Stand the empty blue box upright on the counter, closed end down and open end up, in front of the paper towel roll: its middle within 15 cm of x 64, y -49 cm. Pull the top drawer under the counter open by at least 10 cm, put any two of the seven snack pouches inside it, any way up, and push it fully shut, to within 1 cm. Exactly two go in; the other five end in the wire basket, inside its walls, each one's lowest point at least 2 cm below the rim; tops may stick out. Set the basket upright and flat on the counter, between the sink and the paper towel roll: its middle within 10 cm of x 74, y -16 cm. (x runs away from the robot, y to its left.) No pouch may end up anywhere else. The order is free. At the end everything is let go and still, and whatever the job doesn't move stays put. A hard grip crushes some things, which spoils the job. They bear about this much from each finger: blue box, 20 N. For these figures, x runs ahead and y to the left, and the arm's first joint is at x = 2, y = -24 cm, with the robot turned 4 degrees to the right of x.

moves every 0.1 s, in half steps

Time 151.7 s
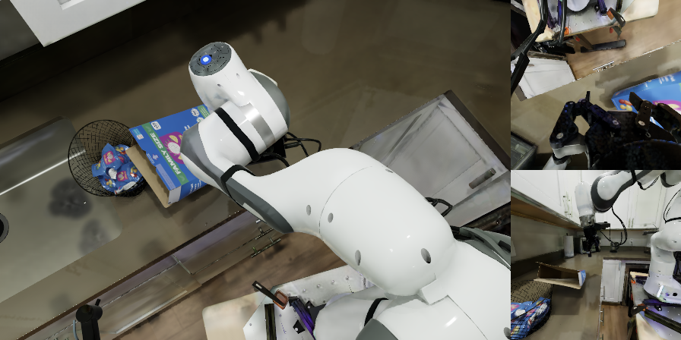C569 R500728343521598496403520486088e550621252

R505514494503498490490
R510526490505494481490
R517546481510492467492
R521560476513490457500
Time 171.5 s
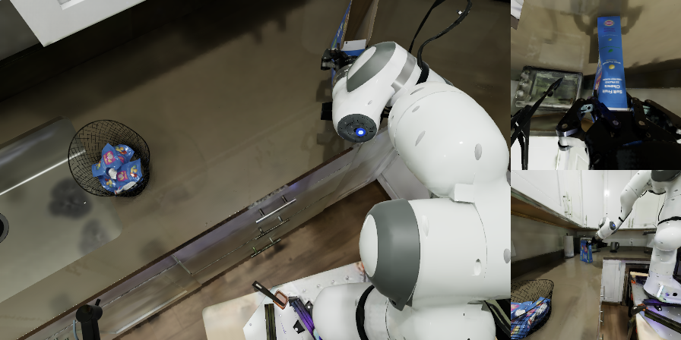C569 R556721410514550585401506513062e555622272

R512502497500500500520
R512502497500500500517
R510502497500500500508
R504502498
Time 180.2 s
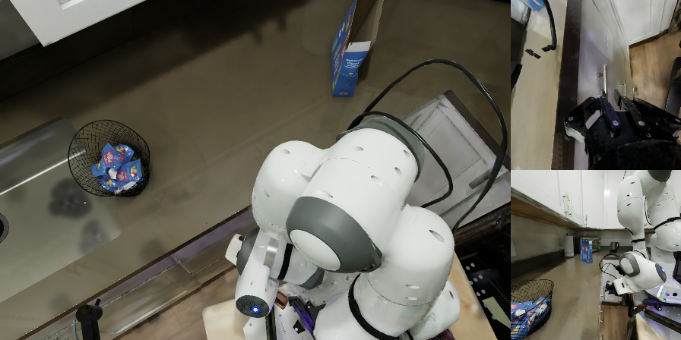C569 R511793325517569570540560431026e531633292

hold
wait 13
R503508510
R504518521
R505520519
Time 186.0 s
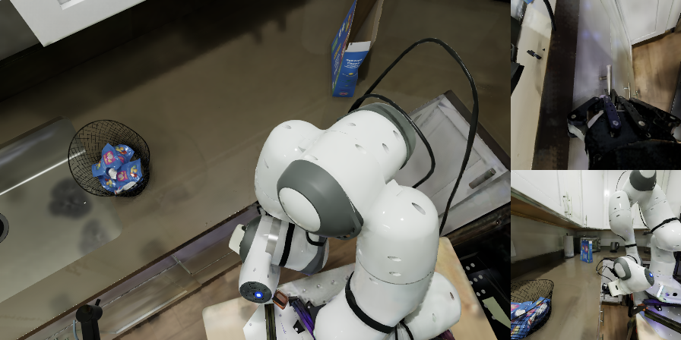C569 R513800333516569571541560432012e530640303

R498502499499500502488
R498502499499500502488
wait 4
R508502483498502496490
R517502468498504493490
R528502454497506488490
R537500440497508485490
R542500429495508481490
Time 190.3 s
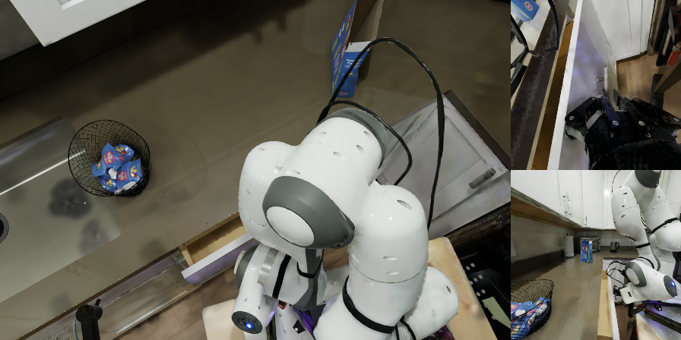C569 R524799314534566566545550426022e523641299

R468442476
R452418470498498503500
R433400469496496505500
R426384475498494506500
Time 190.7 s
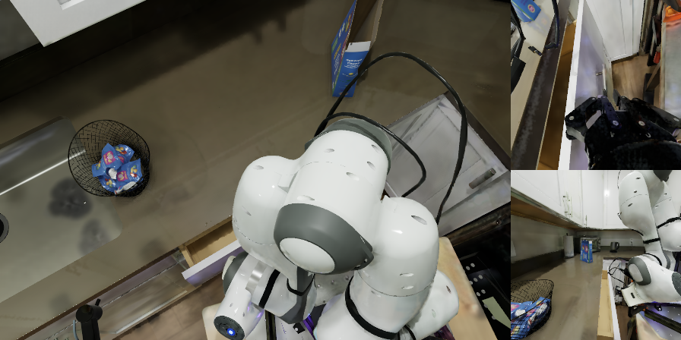C569 R517792307538569562544545422022e525635289

R424376484502492507478
R423372491505490506478
R426372494508490506482
R424374494508488506492
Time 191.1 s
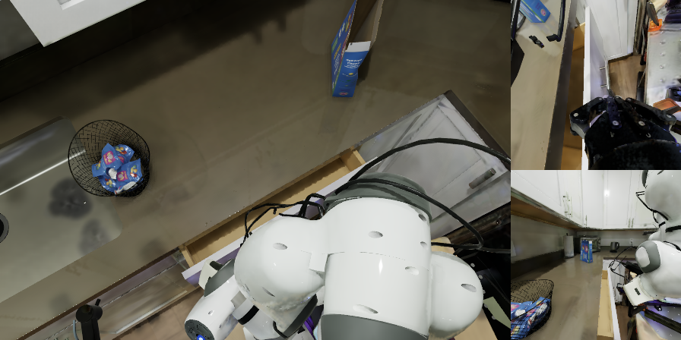C569 R507778300540571558543540420000e534625264

R414392509503484512500
R404410527498482519500
R406444553490480525500
R411474573482480529500
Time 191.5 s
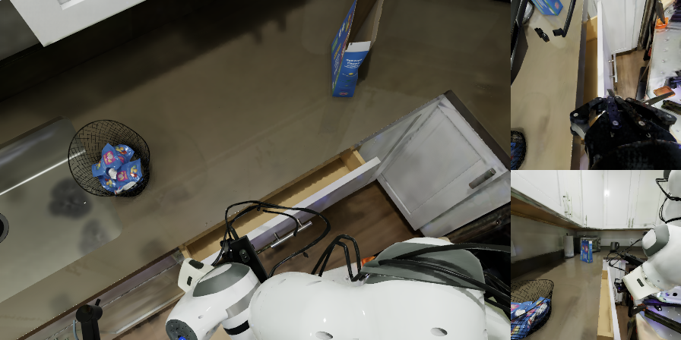C569 R494769301531576557546540421000e542623247

R439488562487486523500
R443502564486486522500
R437512565483484522500
R445528551485486519500
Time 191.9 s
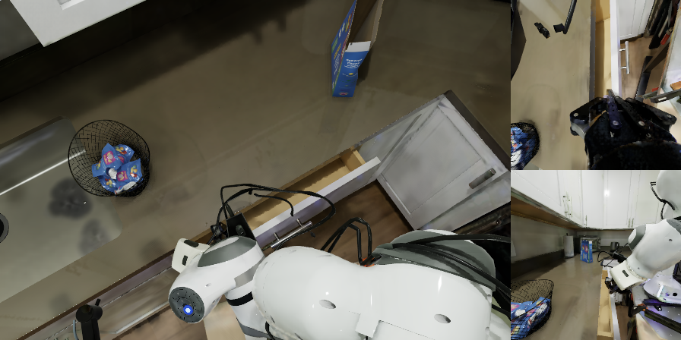C569 R487770309520583552547538421000e542623251

R459542539489490514500
R473536522493494509500
R475524509495498509500
R478524506498500509500
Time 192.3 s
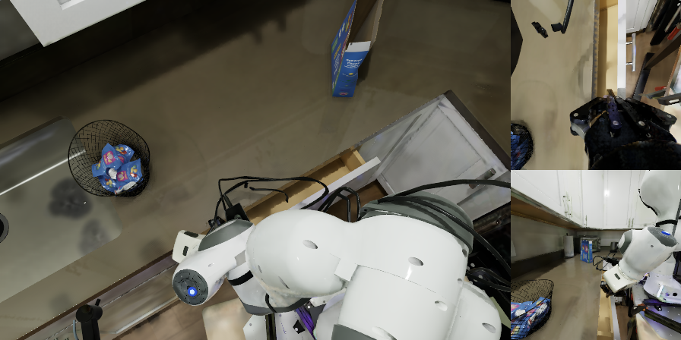C569 R485775311518586548549534420000e538623262

R478528508503500510500
R485536509504500508500
R490542510504502508500
R495538504504502505500
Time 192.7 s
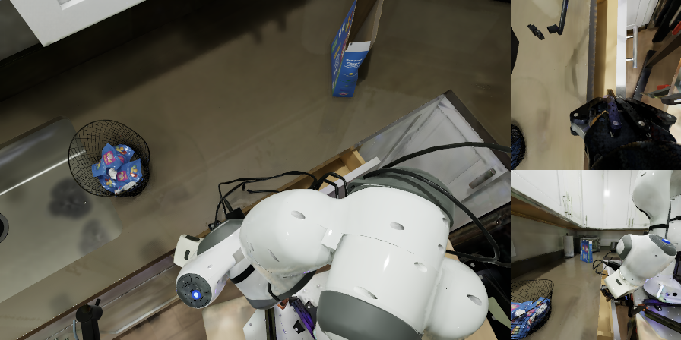C569 R485780310516586548550535421000e535625270

R498532496504502505500
R512524474497502498500
R526518454492504491500
R527512455492504491500
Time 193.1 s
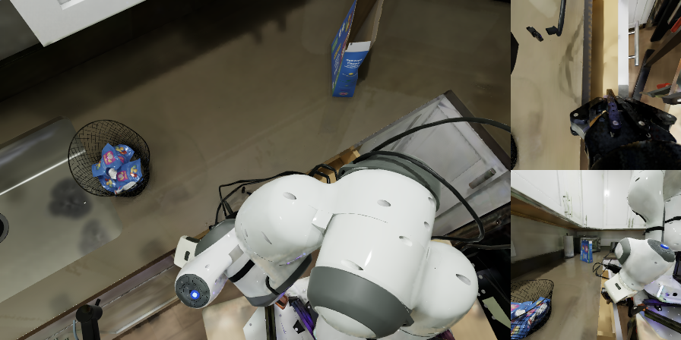C569 R485783309518587546548533419000e533626275

R532506449491500488500
R533504444490498487500
R535504441488498486500
R533502444490498487500
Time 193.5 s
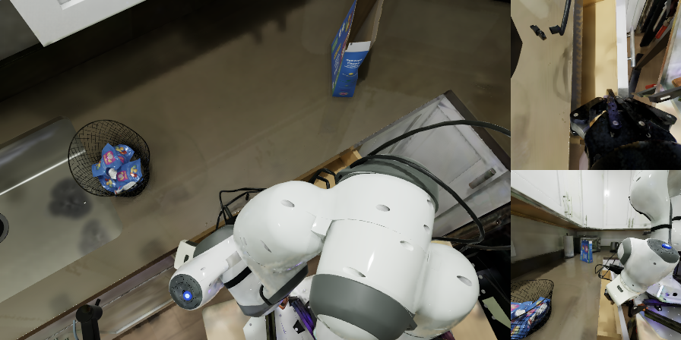C569 R489784304525587542549526417000e533626273

R529502449493498489500
R523502457495498494500
R521500463495496494500
R519500466494496495500
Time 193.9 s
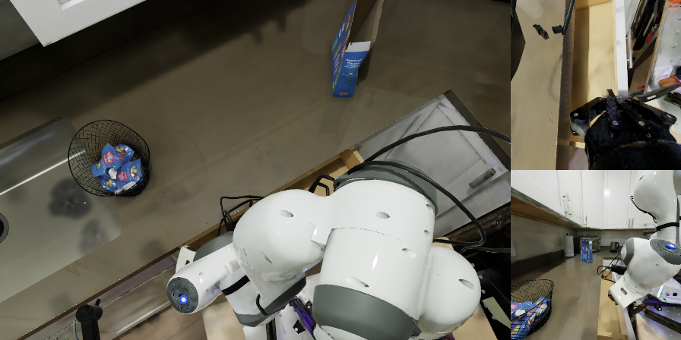C569 R491784300529588538550520415000e533626271

R519500466496496495500
R516500469496498495500
R512498474
R509498479
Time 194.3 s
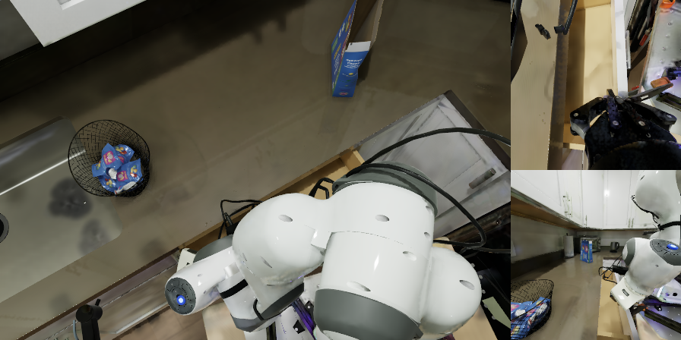C569 R493784297532588536550516415000e533625271

R507498485
R505498486
R504498488
R504498488
R504498488
R504498488
R495490504
R485480519
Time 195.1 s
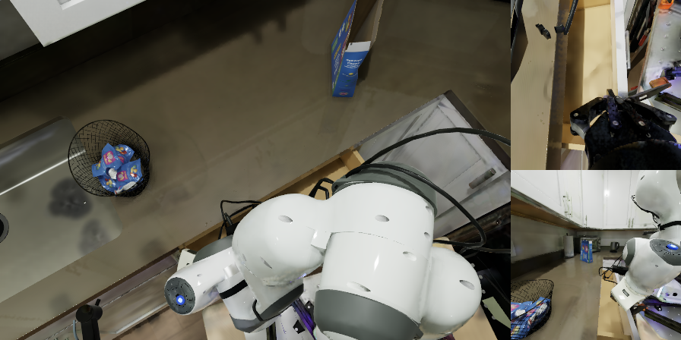C569 R493784297533588535550515415000e533625270

R474446523504496505500
R466412527505496509500
R456378534509492515500
R445352541514486521500
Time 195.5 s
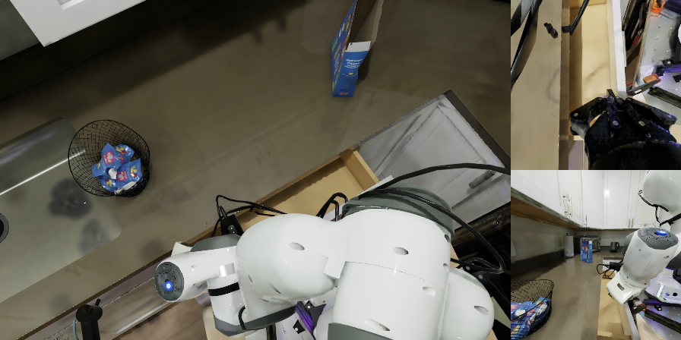C569 R489777296533590528548509413000e537624261

R428342553515478527500
R449376549516480522500
R444382553510480523500
R434386553502478524540
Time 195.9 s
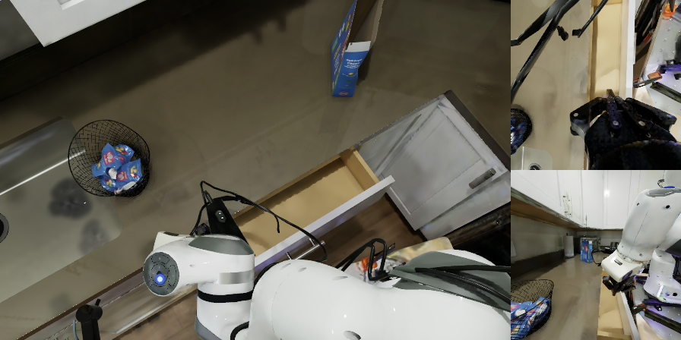C569 R480761301521592532554516417002e547623243

R414378555496476528540
R398368557494474531540
R390362557491472531540
R387364554491472531540
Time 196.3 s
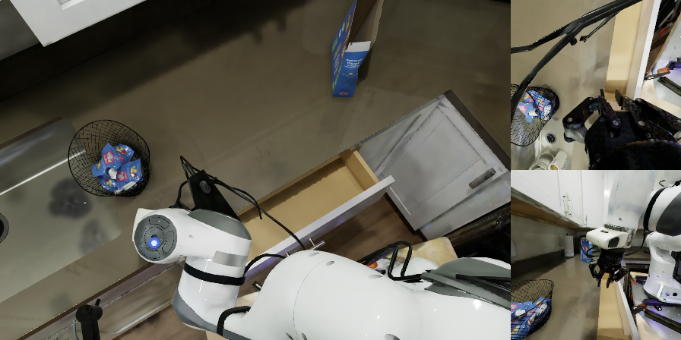C569 R466746308506596527561518422036e553622242

R388364553490472530540
R397388552492476524537
R404410549491478518528
R408432550489480514518
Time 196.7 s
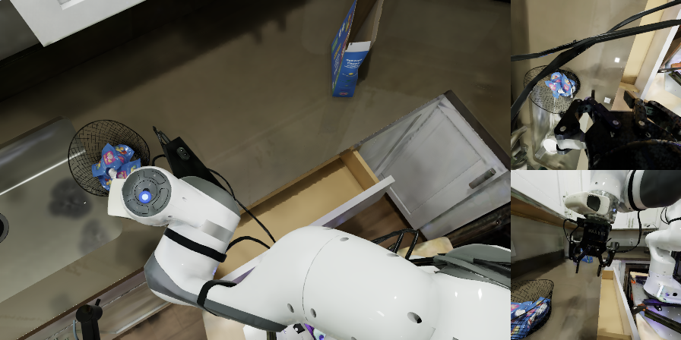C569 R452732315491597521567521428074e553622246

R429452539493486509509
R427468545492488507500
R422476551494488505500
R412480558492486504500
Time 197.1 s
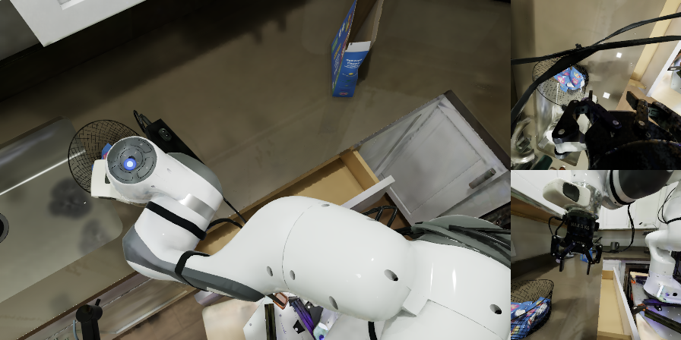C569 R443730320487598515570520431078e547622255

R428480551495490504500
R426484556496490502500
R423488560496490502500
R417490568497490500500
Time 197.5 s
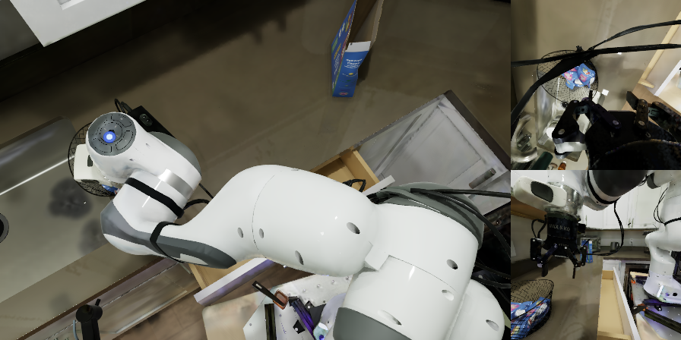C569 R433732326486599510573517433078e539623265

R433486560500492500500
R433492567504494498500
R432496574511494496500
R426498582514494495500
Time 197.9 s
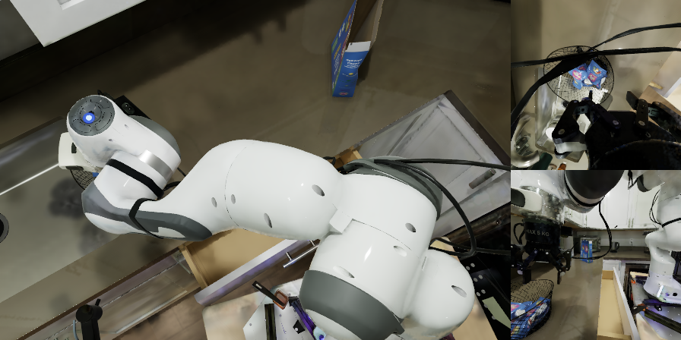C569 R425735333487599508576515436078e531627274

R439492569512498497500
R440496567518504496500
R444496563522506494500
R448494558524508496500
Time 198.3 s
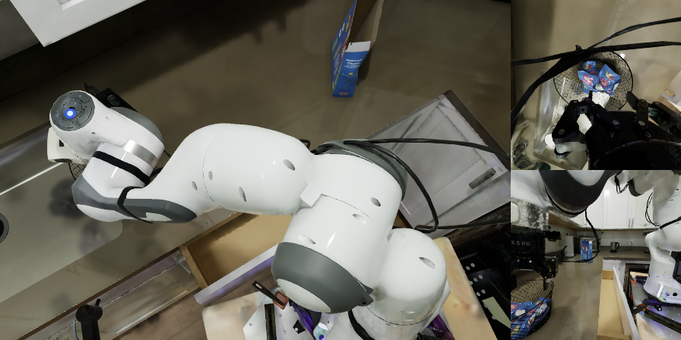C569 R418740340491599512577515438078e524632281

R450490552522508497500
R455484549520506497500
R465476541518506499500
R469472537518506499500
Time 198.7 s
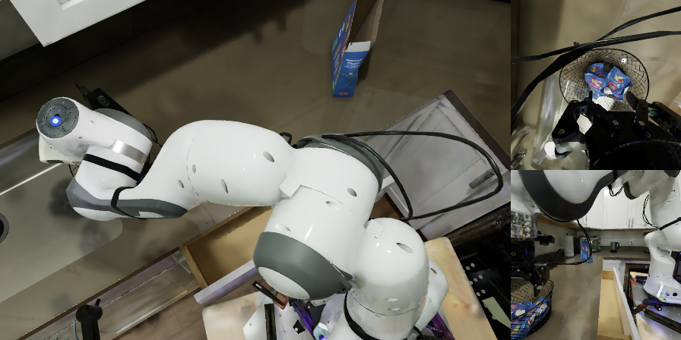C569 R414744344493598518577516438078e519635285

R474470533518506499500
R476470532518506499500
R474470530517506501500
R476470532517506501500
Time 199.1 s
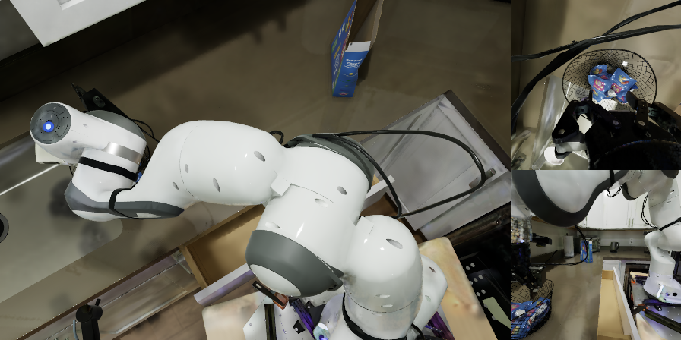C569 R412745346495598521576518438078e517637286

R476470532517506501500
R478466528514506501500
R480464525513506503500
R483460522513504503500
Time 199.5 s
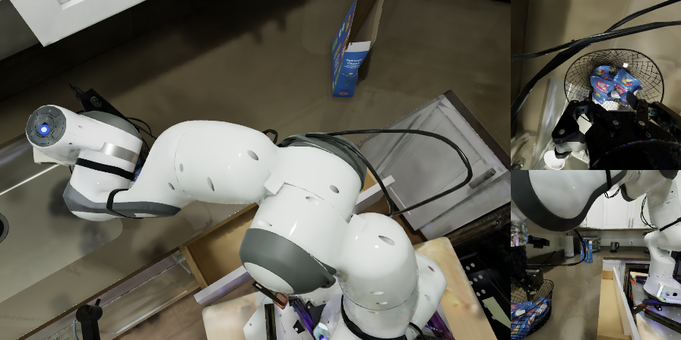C569 R411747348496597523576518437078e515639287

R486458522513504503500
R487458517512504501500
R487458517510504503500
R490462513509504502500
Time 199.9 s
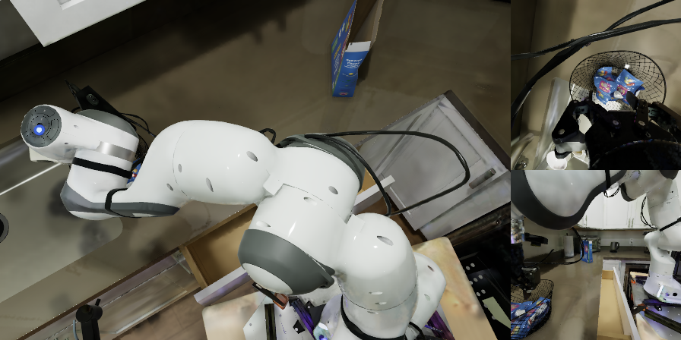C569 R409744349496596526575520437078e514639287

R495474509506502502500
R502484504
R506492499
R507496498
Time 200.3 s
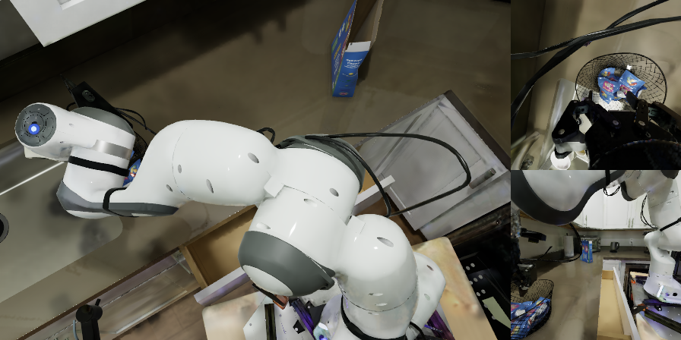C569 R408741351495596528575522437078e514639286

R508500496
R506502495
R506502495
R505502496
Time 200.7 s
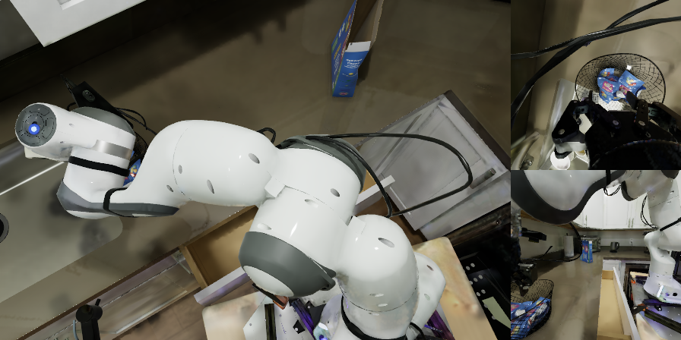C569 R409741350496596528575522437078e515638286

R504502498
R501500498
hold
hold
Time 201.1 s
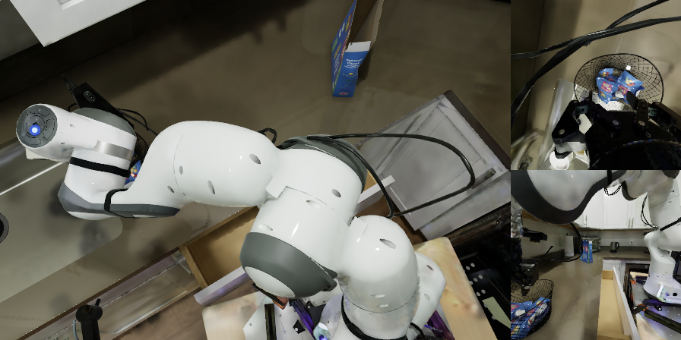C569 R409741350496596528575522437078e515638286

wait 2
R498518503
R496534505
R494550508497498500500
R489560511
R483552512
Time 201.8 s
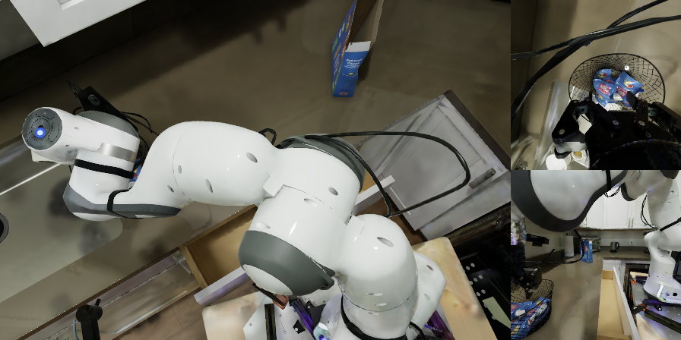C569 R411746350497596527575520437078e514639287

R482550514
R480544513499498502500
R480540513
R479534514
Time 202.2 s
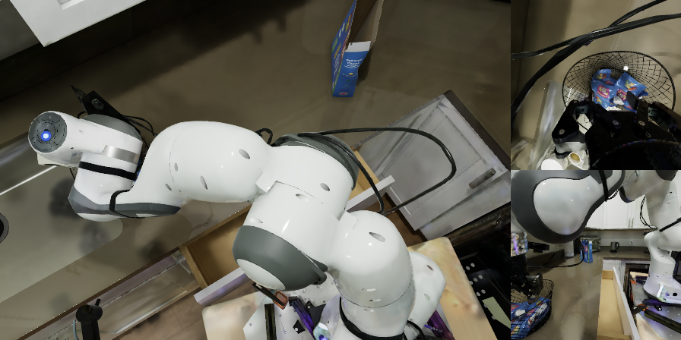C569 R411751350498596526576519437078e513641288

R476530514
R476530514499498504500
R476530514
R475530516
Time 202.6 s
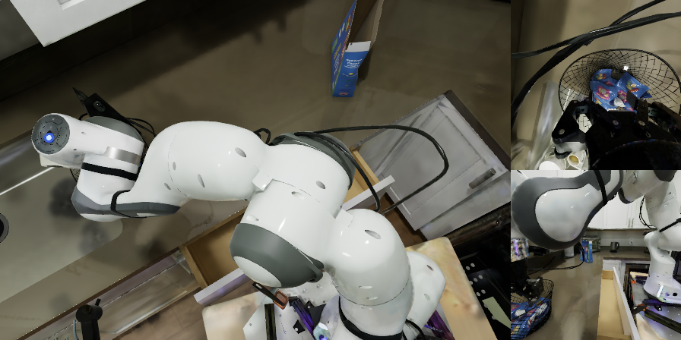C569 R411754350498597526576518438078e512642289

R477530517
R476524514
R476518514
R476512514
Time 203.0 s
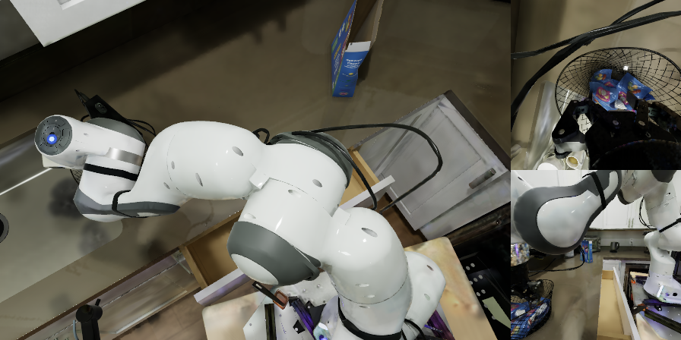C569 R411756351498597526576518438078e511643290

R476510514
R476510514
R480510513
R485510509
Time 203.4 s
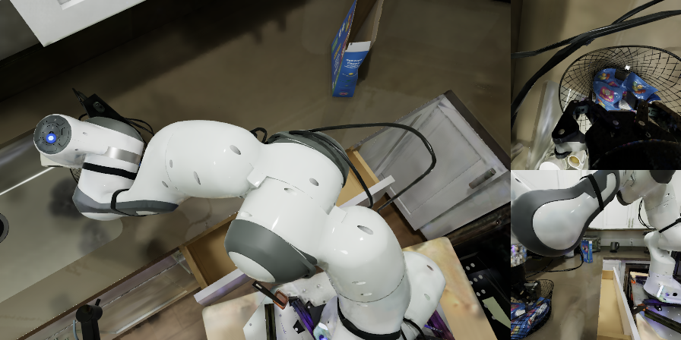C569 R409757352497596526576519438078e510644291

R491506505
R496504502
hold
hold
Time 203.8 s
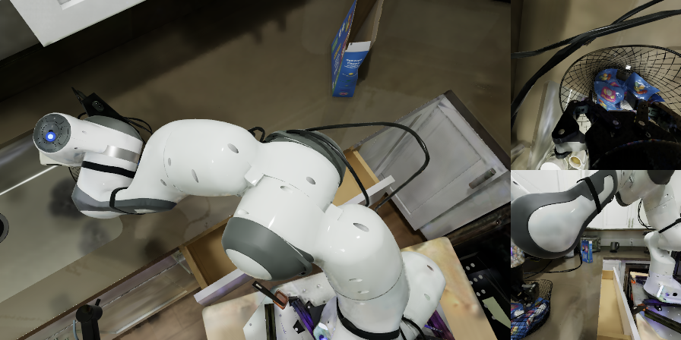C569 R408758353496596526576520438078e509645291

R501500496
R501498496
R501498496
R502500497
R502500497
R502500497
R502500497
R502500497
R502500497
R502500497
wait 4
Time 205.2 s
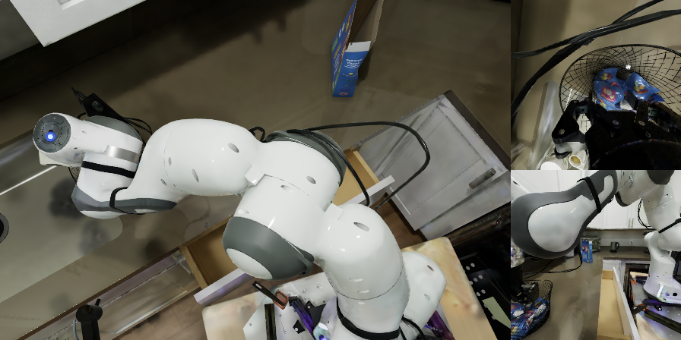C569 R408758353496596526576520438078e509645292

R504500498498500499460
R504500498498500499460
R503500500498500499460
R504500501498500499460
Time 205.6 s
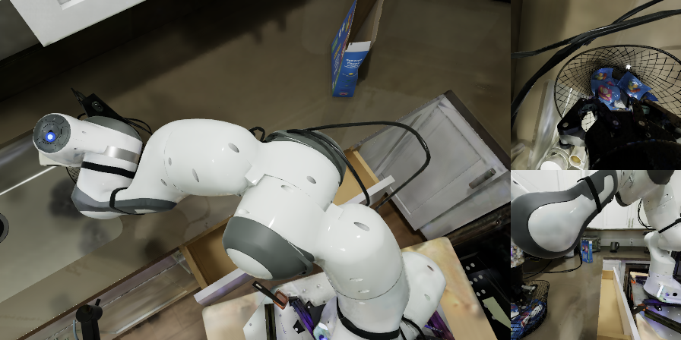C569 R408758352496597526576520438050e510645292

R504500501498500499460
R504502501498500499460
R506506499500500497465
R505512496498500496474
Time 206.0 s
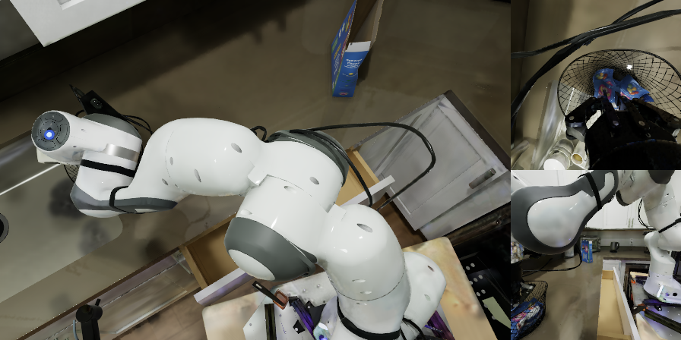C569 R407755353495596527576521438021e510644291

R508520493496500495479
R508520493496500495480
R508522493496500495481
R508522493496500495481
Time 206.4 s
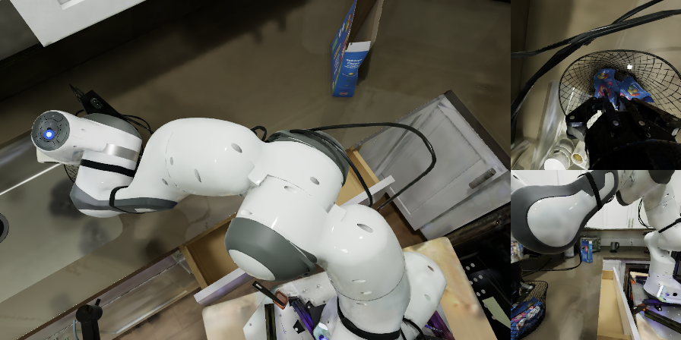C569 R407755353495596527576521438019e510644291

R508522493
R508522493
R508522493
R508522493
R510502490498500496490
R511482489
R514460485501500498490
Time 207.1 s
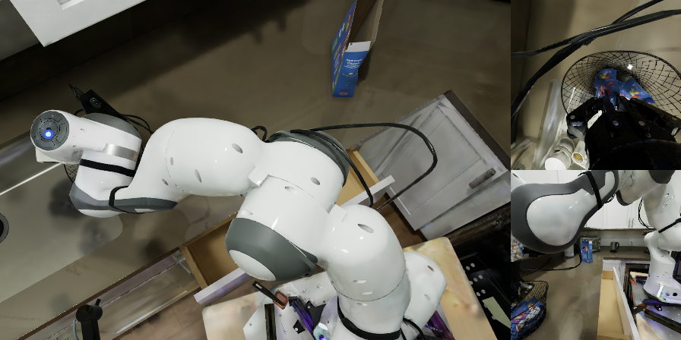C569 R407754353494596527576522438015e511643291

R517442481501500498484
R525422474506500499486
R533406467507502501489
R539390462510502500489
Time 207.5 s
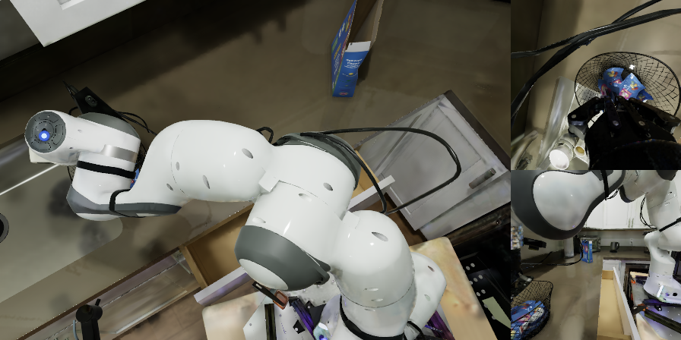C569 R407745350492595530575525439011e514639287

R546380457513502503490
R548376454515502504490
R551376454515502504490
R549392460513502503490
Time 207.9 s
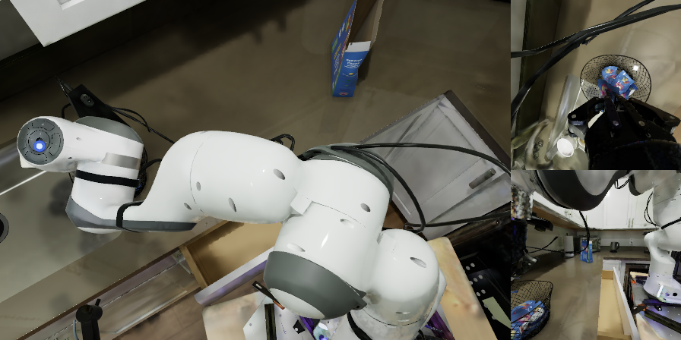C569 R410729344488593535574532441010e523631279

R546410467513502500490
R537442478508504499490
R529466489505504496490
R521482496
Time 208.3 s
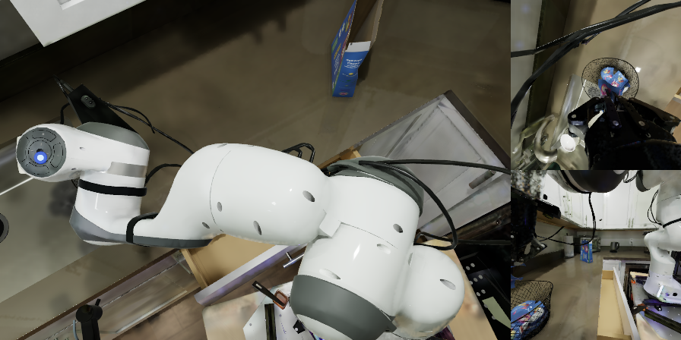C569 R413721341486591539574535442010e528627273

R514488501
R512488501
R509486502
R506486502
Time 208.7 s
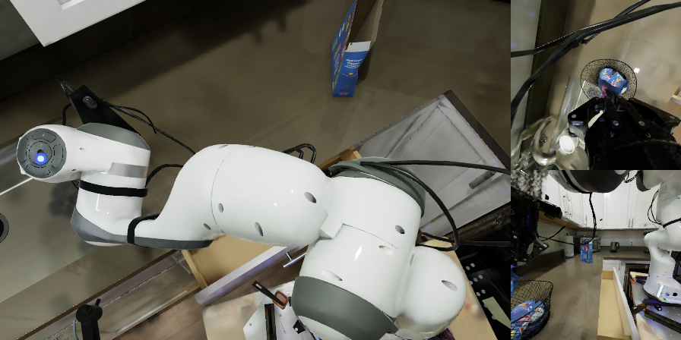C569 R415721341488591539574534442010e529627273

R504486501
R500490500
R497496500
R496500499
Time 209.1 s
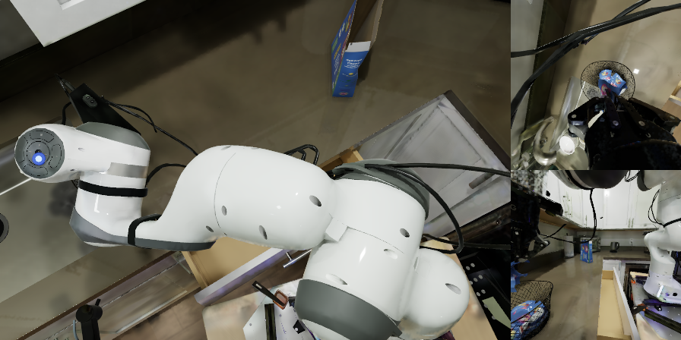C569 R415719341489591540574534442010e530627272

R494502501
R496502502
R496502505
R496502505
R496504505
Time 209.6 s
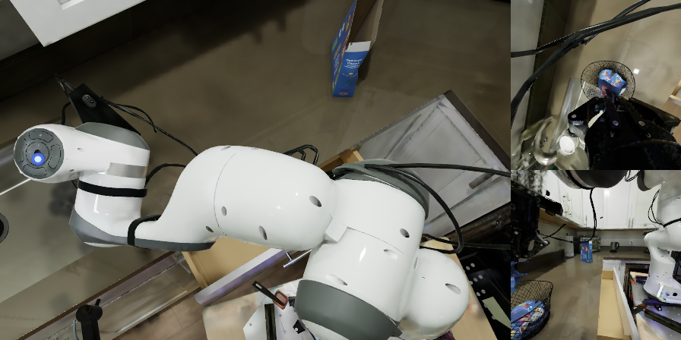C569 R415719341489591540573535442010e530627272

R496504502
R494504501
R496504499
R497502500
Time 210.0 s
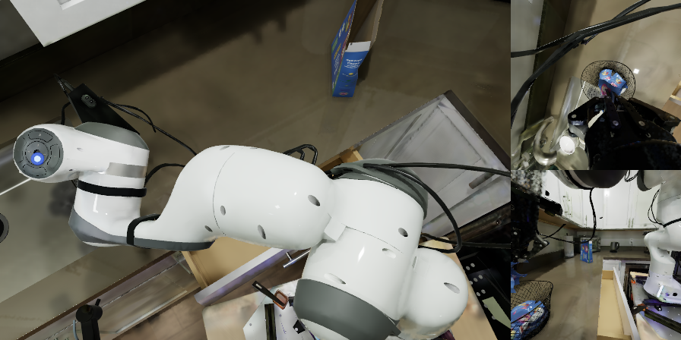C569 R415719341489591539573534442010e529627272

hold
hold
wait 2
R513500493500508503491
R525502484499518504491
